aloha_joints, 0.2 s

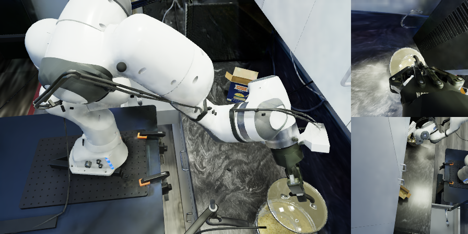R joints -85 26 63 -124 -93 137 -112, 571 -320 210, 32 -59 -74, -50 -77 40, 13. Camera 189 -567 869, 8 66 -75, 99 -13 0
[-1.479, 0.460, 1.107, -2.172, -1.617, 2.387, -1.960, 0.15]

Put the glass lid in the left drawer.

[-1.533, 0.351, 1.151, -2.234, -1.589, 2.420, -1.946, 0.00]
